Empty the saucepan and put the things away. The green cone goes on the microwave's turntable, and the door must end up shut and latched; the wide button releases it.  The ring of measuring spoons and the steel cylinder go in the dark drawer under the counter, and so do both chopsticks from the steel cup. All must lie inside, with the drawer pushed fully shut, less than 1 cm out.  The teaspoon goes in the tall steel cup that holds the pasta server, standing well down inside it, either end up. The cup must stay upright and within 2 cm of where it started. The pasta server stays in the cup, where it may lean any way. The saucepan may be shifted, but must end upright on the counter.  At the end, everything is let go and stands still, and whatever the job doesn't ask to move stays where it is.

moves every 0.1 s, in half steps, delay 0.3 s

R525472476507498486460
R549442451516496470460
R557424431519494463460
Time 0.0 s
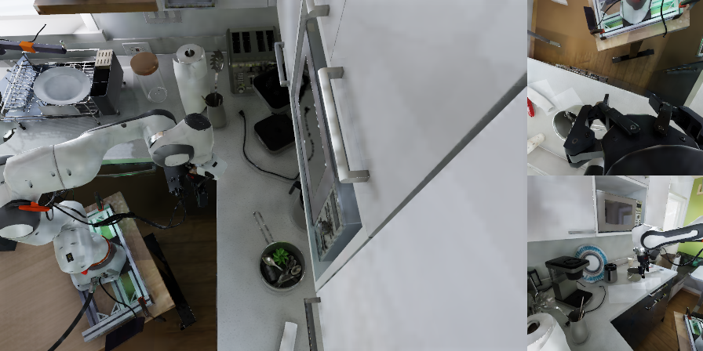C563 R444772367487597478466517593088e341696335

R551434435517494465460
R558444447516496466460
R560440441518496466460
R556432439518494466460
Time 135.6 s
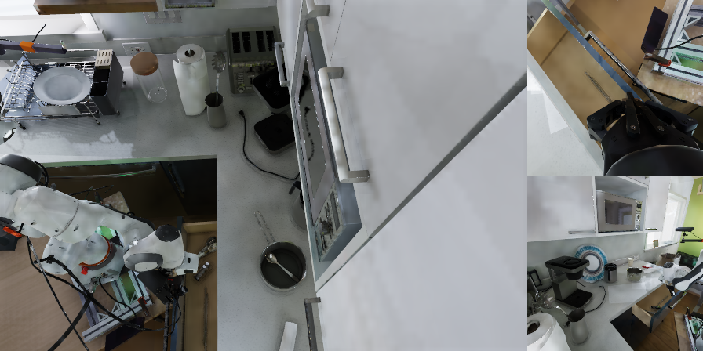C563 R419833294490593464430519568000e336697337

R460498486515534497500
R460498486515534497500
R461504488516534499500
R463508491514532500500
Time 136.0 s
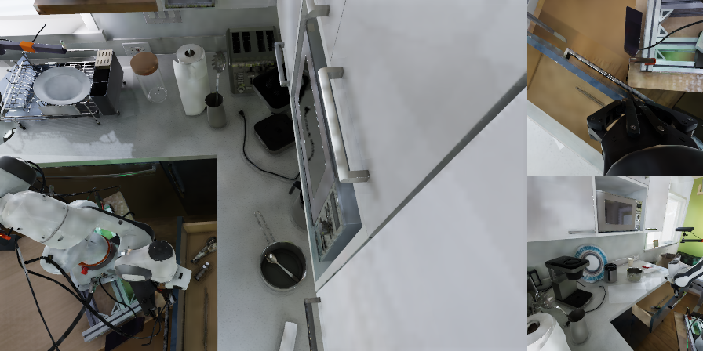C563 R411833292485596477450513585000e331697336

R469522489513534498500
R472534490512534497500
R486558493506526498500
R501568497503518501500
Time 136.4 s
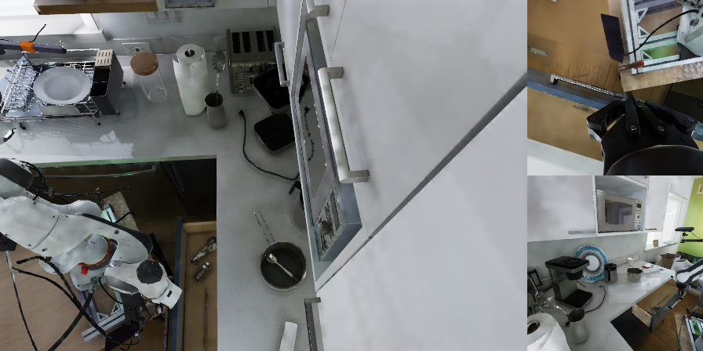C563 R403835289482598492473503596000e331697334

R508576502501514502500
R512544499500508500500
R512512499
R512494504
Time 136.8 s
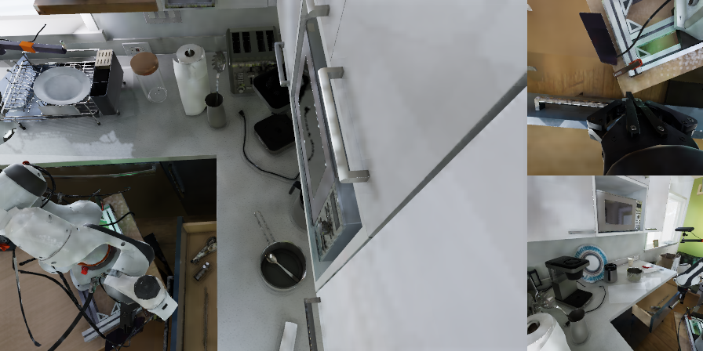C563 R402848289482598498489499599000e341697331

R509500503
R511506502
R510506501
R519502504
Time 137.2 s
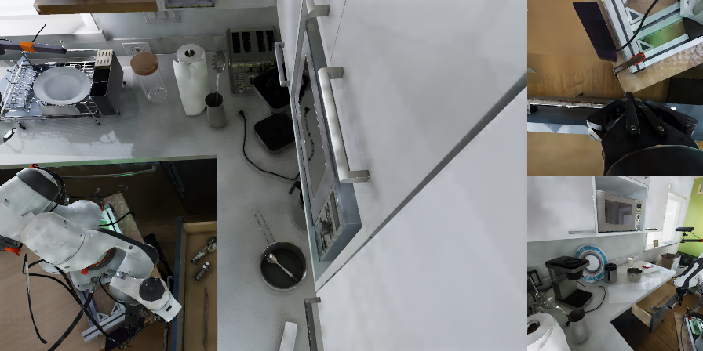C563 R404849289483598498490500599000e348697328

R531500503
R559500506501500487500
R579500508502502474500
R574500506503502472500
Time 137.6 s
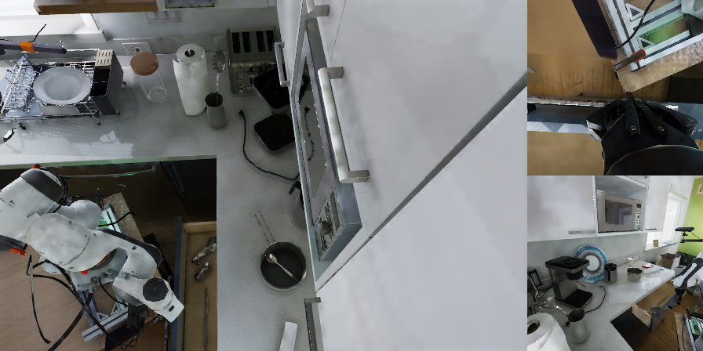C563 R407850289482598498490500599000e351697328

R567502506502502474500
R567504506502502474500
R567502506502500474500
R572500507502500474500
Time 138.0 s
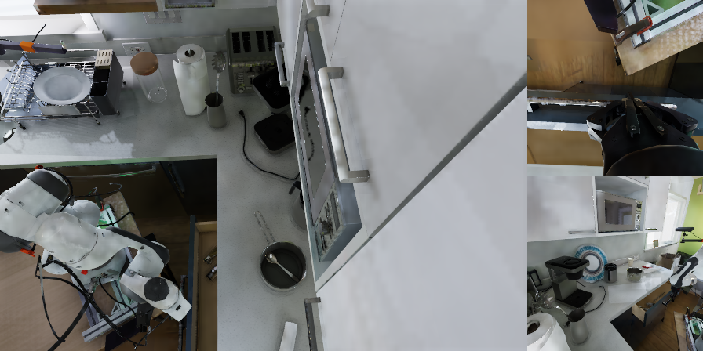C563 R421850290500600500491500600000e355698328

R574500506504502473500
R568500505502502474500
R568500505502502477500
R561498505501500480500
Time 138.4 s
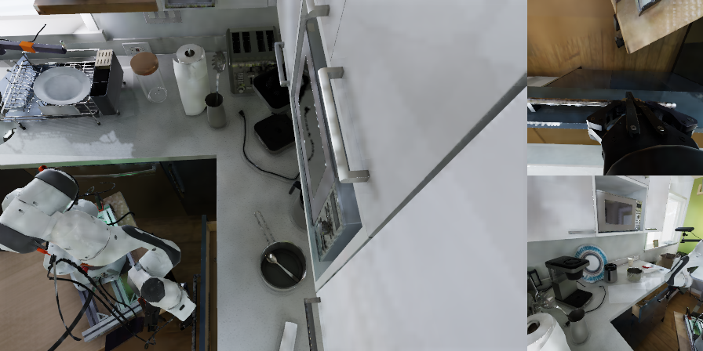C563 R435850291518598502492500600000e362699328

R553498504502500484500
R537498502501500487500
R528500503501500494500
R523500502
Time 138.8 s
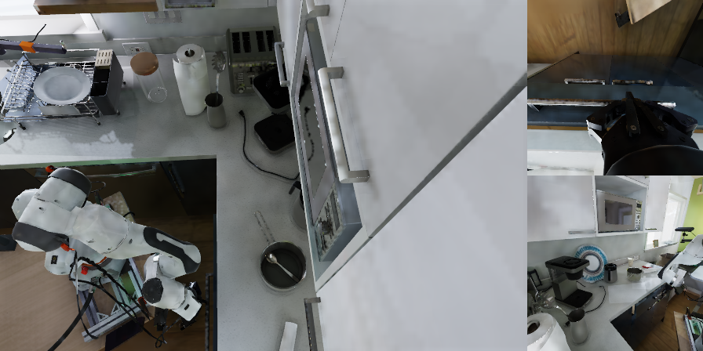C563 R446850292531595502493500600000e370702330

R524500503
R522500505
R519500504
R514500503
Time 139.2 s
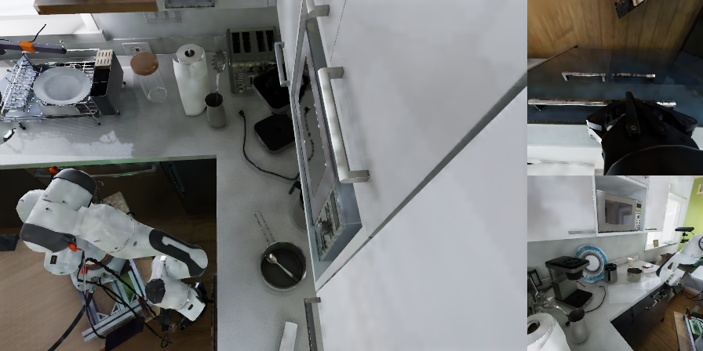C563 R451850292533594502493500600000e373703330

R512500504
R512500504
R514500503
R514500503
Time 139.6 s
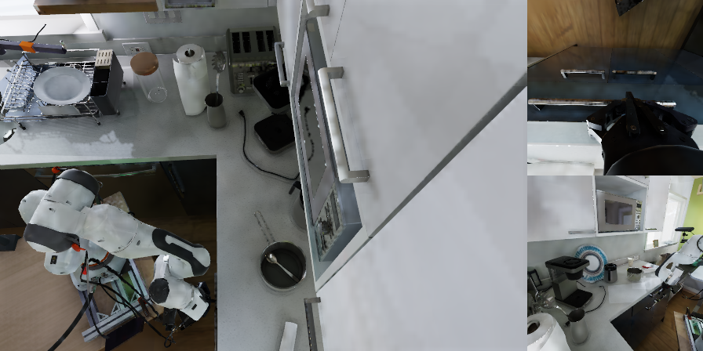C563 R453850292533594502493500600000e374703330

R509500503
R507498503
R507498503
R507498503
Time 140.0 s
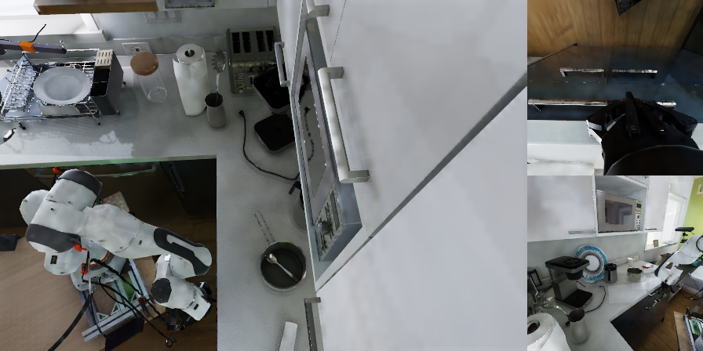C563 R454850292533594502493500600000e375704330

R507498503
R507498503
R507498503
R507498503
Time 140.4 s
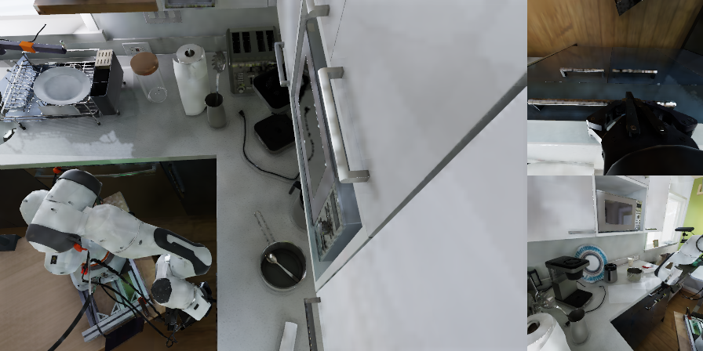C563 R454850292533594502493500600000e372703330

R481482508502490499500
R457464511501482497500
R456442513502472499540
R470440513502464499540
R491442511503462501540
R492446510500462500534
R492444510500462500525
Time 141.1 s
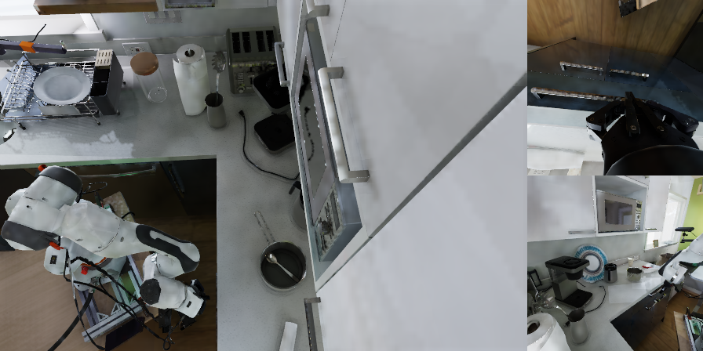C563 R449840295534594509473500596012e360699330

R496442512501462502516
R501446509501462502507
R506448508500462500500
R510452512500464500500
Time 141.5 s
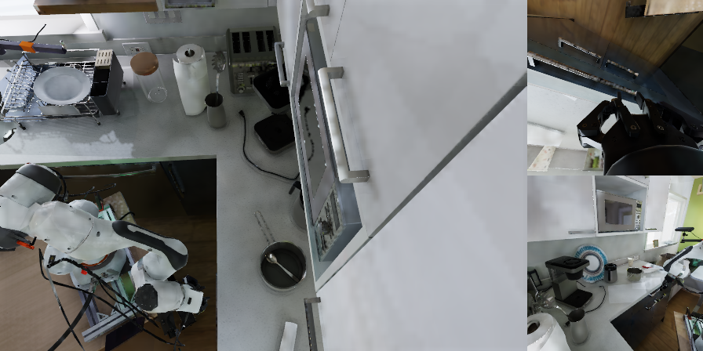C563 R448828298530593518447501585046e348697331

R513454513501464502500
R524456511501462502500
R528460510500462500500
R538464511500462500500
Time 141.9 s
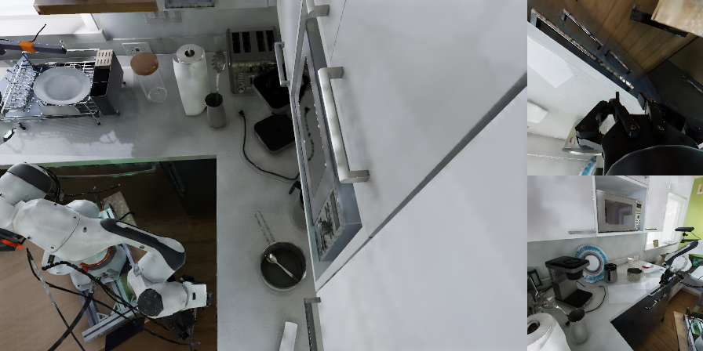C563 R451817300525593526426501567046e345697331

R540466514501462502500
R547466512501462502500
R550468510501462502500
R550468510500462500500
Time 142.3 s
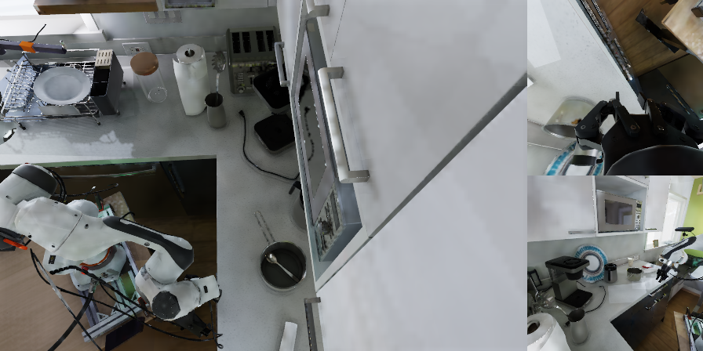C563 R459809303517593532410502543046e350697330

R550468510500462500500
R549472513500464500500
R549476516501462502500
R550482517501462502500
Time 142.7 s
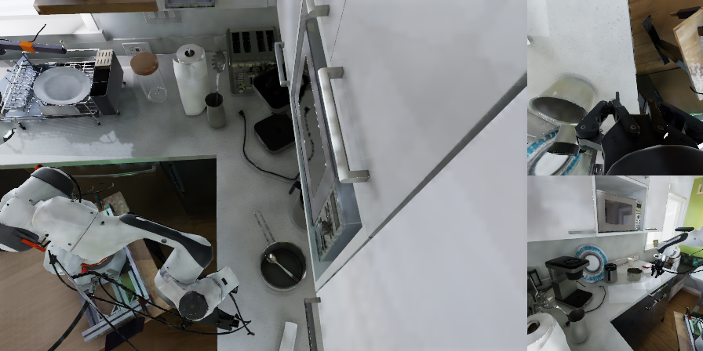C563 R470801306508593535401503515046e361699329

R552484516501462502500
R554488520500462500500
R553492522498462501500
R553500525498462501500
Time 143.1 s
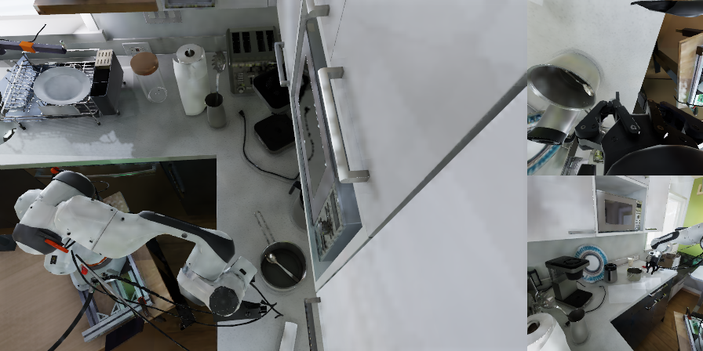C563 R481797310498593537401503487046e374704328

R553502525501462502500
R553508525501464502500
R554510524500464500500
R550510525500466500500
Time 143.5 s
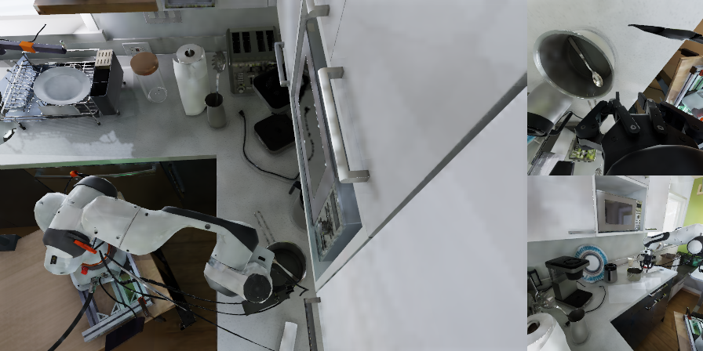C563 R492796316489593534409504459046e387711328

R542508520500472500500
R533506514498476501500
R518502505499488503500
R513502506501490502500
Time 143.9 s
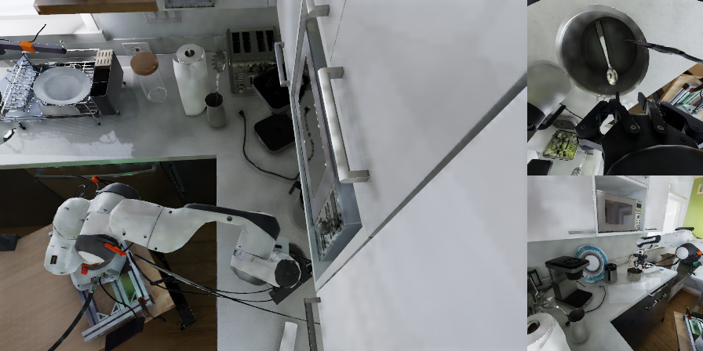C563 R503799322481593531422505438046e399721328

R514502503502488499500
R515504509500488500500
R513506506499492503500
R511504502501492502500
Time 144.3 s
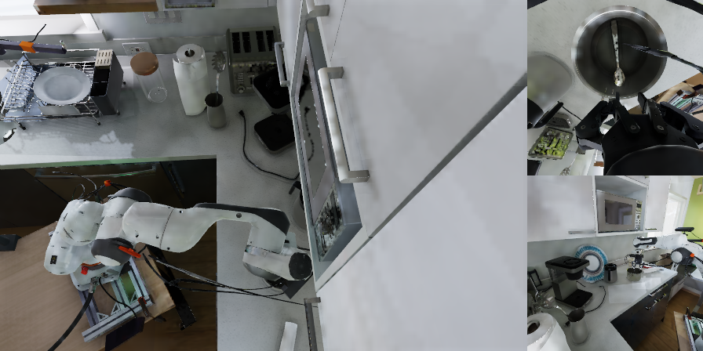C563 R507799324479593529428505430046e405728327

R511502502500492500500
R509502503500492500500
R508504504500492500500
R504504499
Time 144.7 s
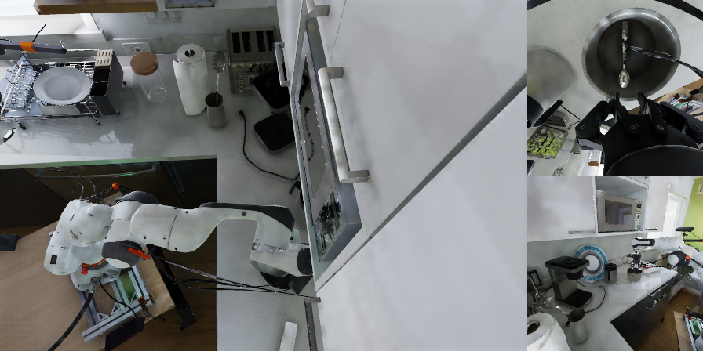C563 R510800326477593527433505426046e409733327

Re504508488
R498498497
R498500497
hold
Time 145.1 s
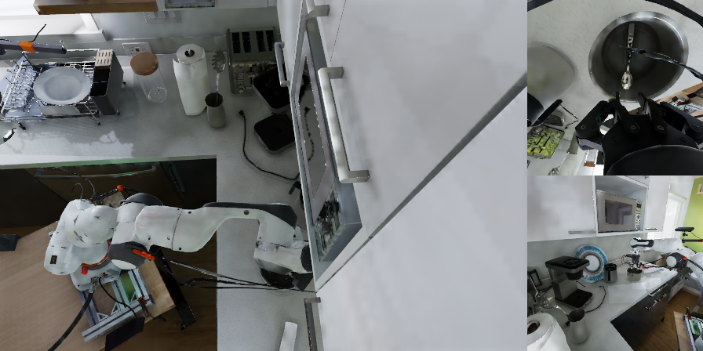C563 R511800327476593526436505424046e410735327

hold
hold
hold
hold
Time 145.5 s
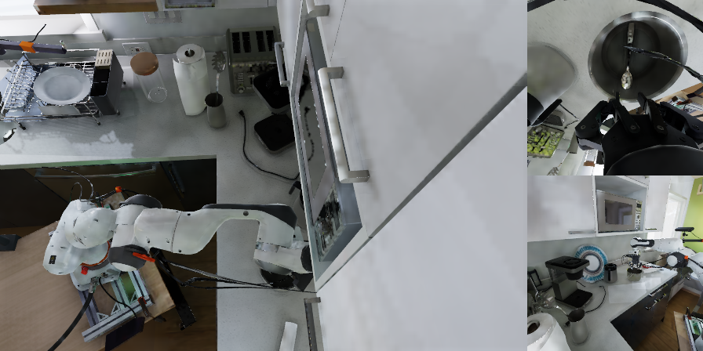C563 R511800327476593526436505424046e410735326

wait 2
R495528503502500503500
R492554506504502507500
R493566507504502507500
R499550506
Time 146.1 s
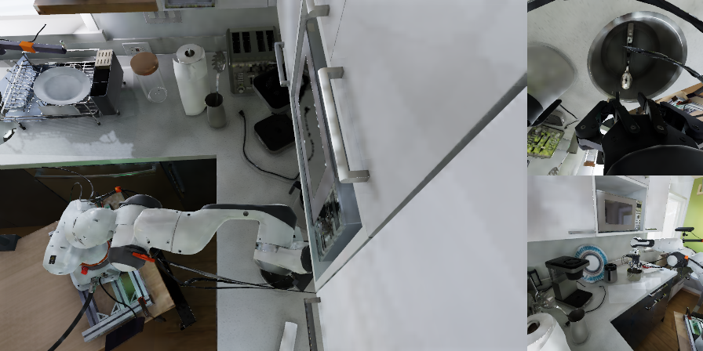C563 R510801327475593527435504424046e410736326

R499532503
R499526503503500501500
R499520503e501504487
R499516503e500502486
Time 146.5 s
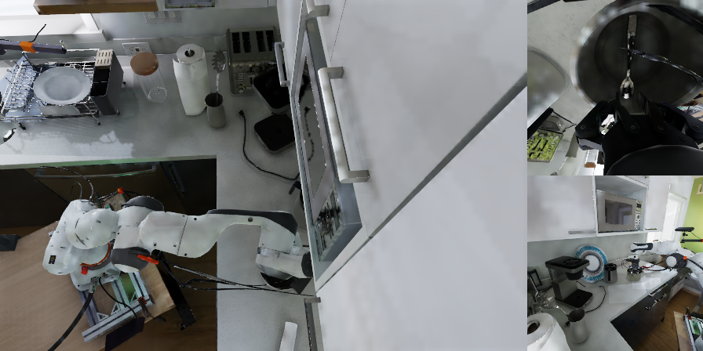C563 R509813327472592528435504424046e411737325

R500514500
R497516502
R499510503
R498508501
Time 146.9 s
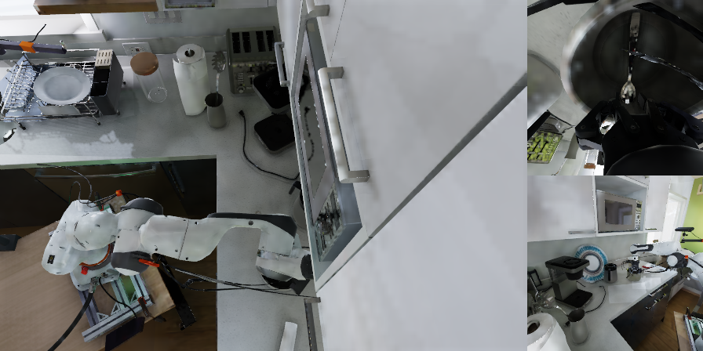C563 R509817328472591530434504425046e411737324

R498510501
R498516501
R498512501
hold
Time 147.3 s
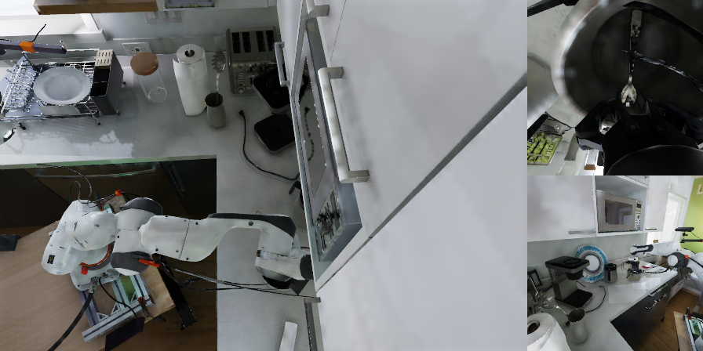C563 R508819328472591530434504425046e411737324

Re498500489
Re498500489
hold
hold
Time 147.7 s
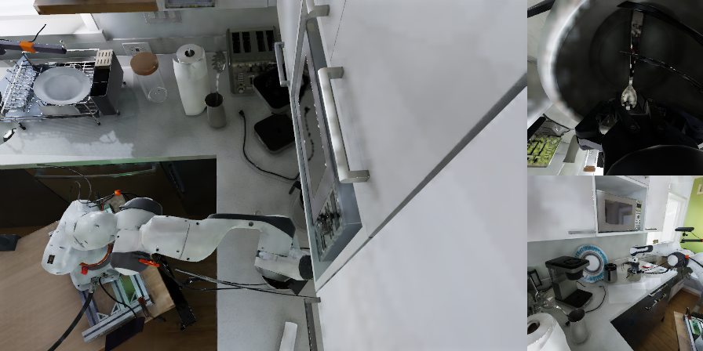C563 R508821329472591529435504424046e411737324

R501500504
hold
hold
hold
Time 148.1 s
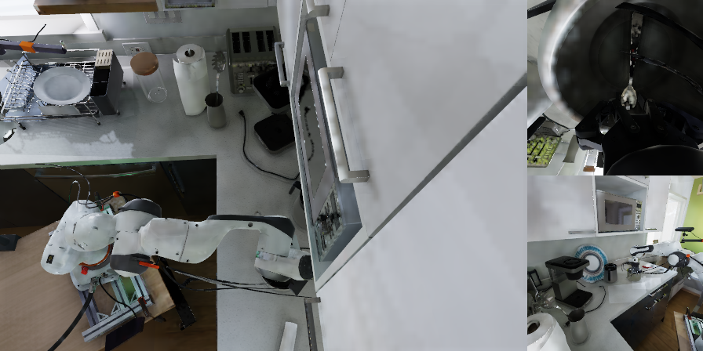C563 R508821329472591529435504424046e411737323

hold
hold
R501500497500500500460
R500500500500500500460
